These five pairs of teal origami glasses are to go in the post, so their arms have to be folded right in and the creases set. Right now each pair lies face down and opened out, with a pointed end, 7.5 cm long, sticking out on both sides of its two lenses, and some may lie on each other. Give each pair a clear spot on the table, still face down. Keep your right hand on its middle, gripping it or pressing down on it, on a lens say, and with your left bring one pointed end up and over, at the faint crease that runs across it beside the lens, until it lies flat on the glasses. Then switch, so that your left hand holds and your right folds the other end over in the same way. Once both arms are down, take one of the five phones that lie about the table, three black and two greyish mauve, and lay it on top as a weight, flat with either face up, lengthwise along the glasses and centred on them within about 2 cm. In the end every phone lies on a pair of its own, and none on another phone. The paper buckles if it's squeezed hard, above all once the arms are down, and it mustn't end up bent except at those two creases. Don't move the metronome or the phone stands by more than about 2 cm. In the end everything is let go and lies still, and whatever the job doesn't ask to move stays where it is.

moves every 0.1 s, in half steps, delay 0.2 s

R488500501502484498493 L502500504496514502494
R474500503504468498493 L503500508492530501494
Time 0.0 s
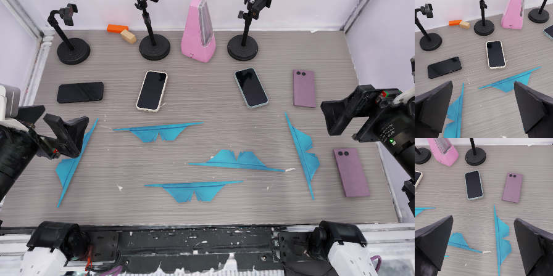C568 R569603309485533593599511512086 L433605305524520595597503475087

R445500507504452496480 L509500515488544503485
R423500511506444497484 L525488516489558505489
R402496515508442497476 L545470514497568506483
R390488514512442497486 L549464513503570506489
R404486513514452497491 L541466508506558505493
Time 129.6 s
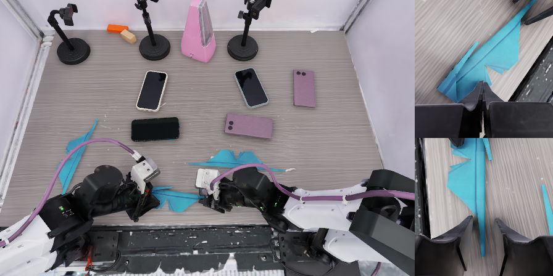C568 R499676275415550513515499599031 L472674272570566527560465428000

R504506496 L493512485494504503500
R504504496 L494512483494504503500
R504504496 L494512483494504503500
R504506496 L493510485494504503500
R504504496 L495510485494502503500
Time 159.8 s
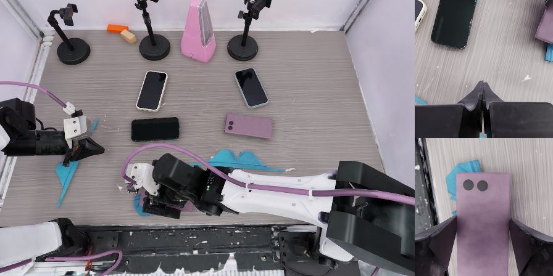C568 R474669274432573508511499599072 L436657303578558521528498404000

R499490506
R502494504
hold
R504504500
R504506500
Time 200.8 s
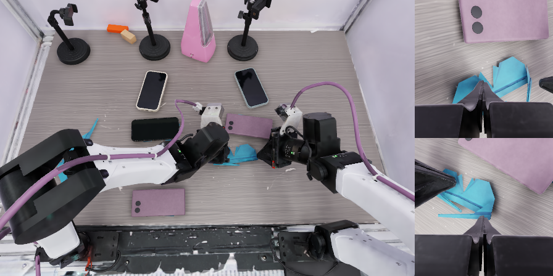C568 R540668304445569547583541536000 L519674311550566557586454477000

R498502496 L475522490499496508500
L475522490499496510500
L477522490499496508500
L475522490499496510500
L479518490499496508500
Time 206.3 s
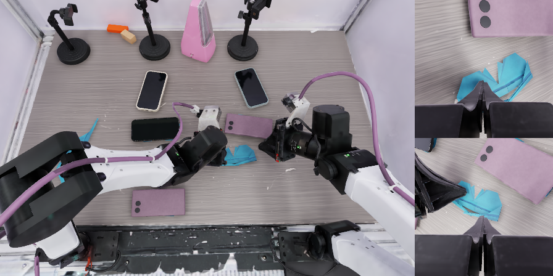C568 R541659305444566551583540538000 L517675310547566558587457478000

R511498469494494501500 L542408526517500473500
R508494475498494502500 L542404526517500473500
R508492477498494502500 L544400526517498471500
R508492479500494504500 L545396530517498469500
R504494482500494504500 L547396531519498468500
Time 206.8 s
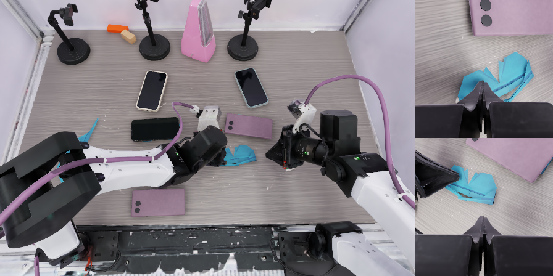C568 R545659301446569548584540536000 L516675310547567558588458478000

R499494486500494504500 L547396533519498468500
R495498487498492504500 L549396533519498468500
R493498489498494504500 L549396533519498468500
R495496491500494504500 L551396533519498466500
R495496493500494504500 L551396533519498466500
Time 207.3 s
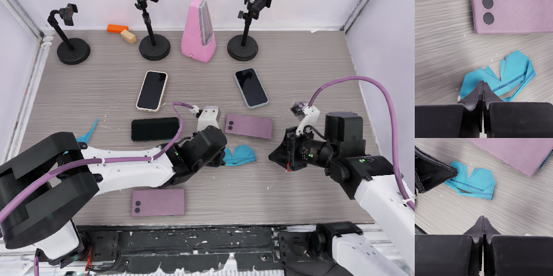C568 R546659300446569547584541537000 L516675310546568557588459478000

R494496495 L551398535519498466500
R496496498 L549406533519498468500
L545426528515498471500
L534452521512498479500
L521476514505498486500
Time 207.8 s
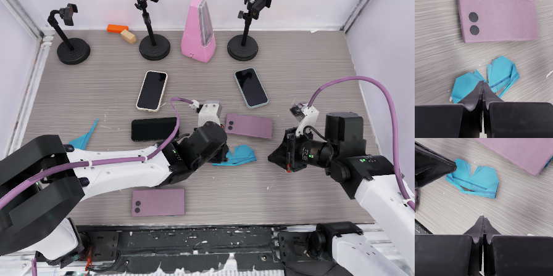C568 R545658299443568546582542539000 L520665312551561561585453476000

L511490507503498492500
L508496505
L504500502
hold
L498506500
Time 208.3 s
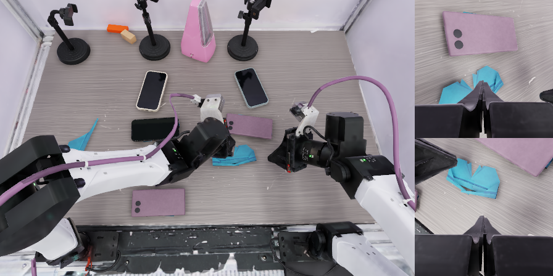C568 R545658299443568546582542539000 L522662314555555563582448474000

L498508498
L498508498
L498508500
L498508500
L498508500
L496510500
L496510500
L496510498
R499500530505504490527 L469504489503498508514
R496500560508508483527 L441500482506496517508
R497500574510510479523 L428498477508496519507
R495500590514510479524 L409494469508498519500
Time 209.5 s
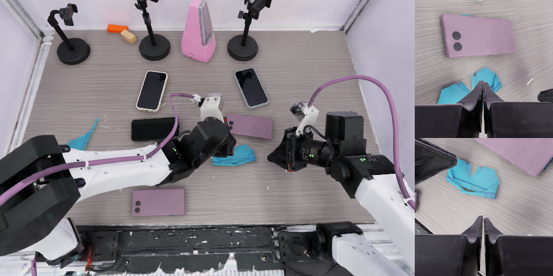C568 R545658301445570546583540538025 L521662314553555564583449476011

R499498596516510481522 L405488469510498517505
R498498606516510483515 L395496466508498519506
R496496586513508487500 L414502472506500517500
R494496586513508487521 L414506474506500517505
R494494586513506487521 L408510475506500517500
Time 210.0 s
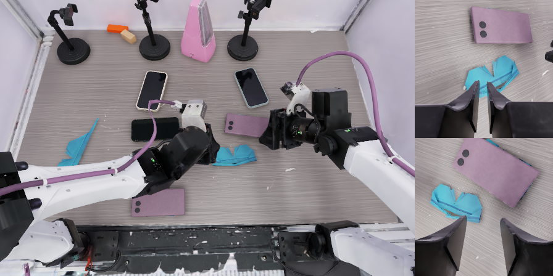C568 R545659317455574550588530536048 L507659309548556568586456475012

R490496600513506487515 L392512470504500518500
R492498582513506489500 L410508475505500515500
R492498580513506489517 L414506476505500513500
R492498582513504487517 L410514471505500515500
R491496598513504485512 L395522466502500518500
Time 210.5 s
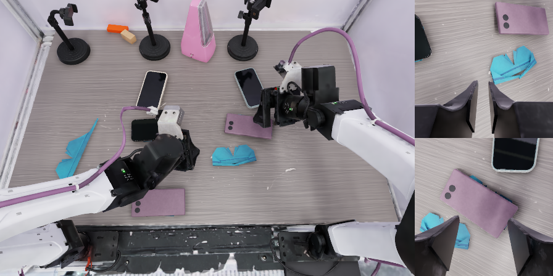C568 R544659331461574554591523534073 L494657306545555571588460475016

R490498579511504487500 L412520472502500516500
R491502575511504487500 L414518472502502516508
R491504577511504485500 L411526467500502518508
R489506593513504485500 L395530460500502520505
R491508575511504487500 L415528464498504516500
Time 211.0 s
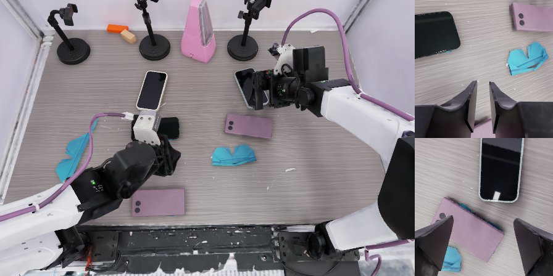C568 R544659347466574558593517533085 L479656302540554574591465476023

R493518570511504485500 L419530462496506518509
R491524569514506481500 L416538458494508520509
R488530585516506479500 L402544450494508522507
R489526569514504481500 L422540454492510517500
R494528546513504485500 L426542453492510519500
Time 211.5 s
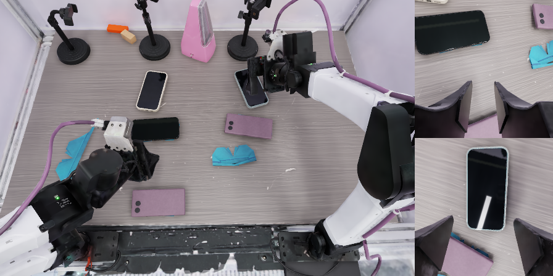C568 R543663361473574562595509531085 L463654299535551578593469478032

R498526526513504487500 L426550451488512521500
R494528522513504489500 L413556445488512523500
R493528513511502491500 L432550451488512517500
R491528505507502493500 L438550452488516517500
R494522499505502494500 L440558450482520518500
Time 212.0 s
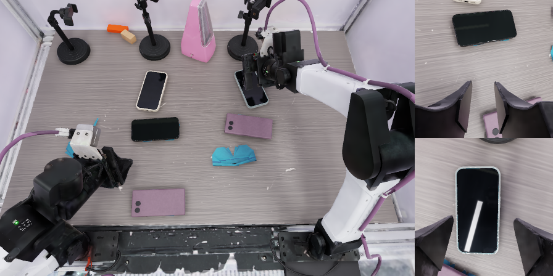C568 R542667368478572566596502530085 L446651296528547583595474483032

R494518495 L427558449484518519500
R495520491 L456550456487522513500
R495522489 L473546449489530509500
R495520489 L483538446491538507500
R497514494 L459530446497530506500
